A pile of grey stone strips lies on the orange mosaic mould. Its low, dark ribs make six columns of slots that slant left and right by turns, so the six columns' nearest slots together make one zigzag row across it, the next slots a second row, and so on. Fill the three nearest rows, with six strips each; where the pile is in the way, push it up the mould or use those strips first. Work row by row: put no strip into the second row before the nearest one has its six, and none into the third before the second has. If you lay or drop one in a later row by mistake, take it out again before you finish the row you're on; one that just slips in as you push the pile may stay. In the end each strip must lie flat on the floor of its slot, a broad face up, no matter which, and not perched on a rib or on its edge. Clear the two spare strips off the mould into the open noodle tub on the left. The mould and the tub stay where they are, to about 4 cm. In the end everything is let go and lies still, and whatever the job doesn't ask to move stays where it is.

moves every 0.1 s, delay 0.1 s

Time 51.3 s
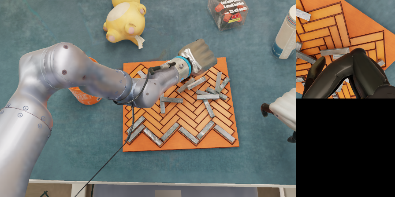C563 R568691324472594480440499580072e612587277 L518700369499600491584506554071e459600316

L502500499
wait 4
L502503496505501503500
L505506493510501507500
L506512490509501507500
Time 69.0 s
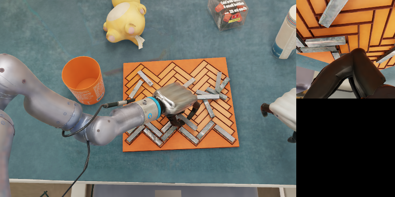C563 R568691324472594480440499580073e612587277 L511706335534583456578501563011e433608315

L501508498
L501504500
hold
hold
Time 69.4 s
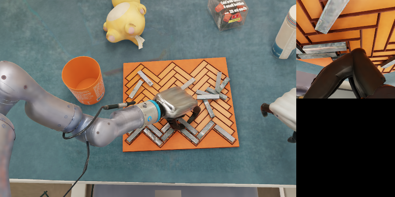C563 R568691324472594480440499580073e612587277 L511709334533583455579501561011e432611314

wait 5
L501500500500500500519
L500500500500500500519
L500500500500500500510
hold
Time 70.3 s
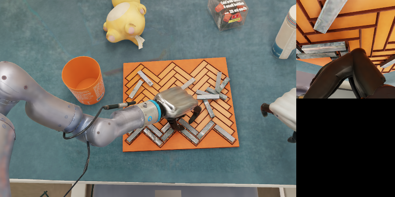C563 R568691324472594480440499580073e612587277 L512709334534583455579501561019e432611314

hold
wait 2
L501491501
L501483502500499499500
L504479510500492496500
